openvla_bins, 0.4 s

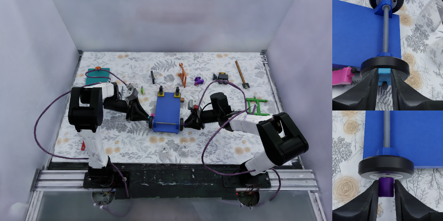R 95 62 972, -91 14 39, 9 -85 52, 17. L -91 28 969, 98 20 7, -8 67 -74, 13. Camera 937, -1 -50 -86

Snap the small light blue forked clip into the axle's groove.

128 128 128 128 128 128 0 127 134 132 126 126 131 0
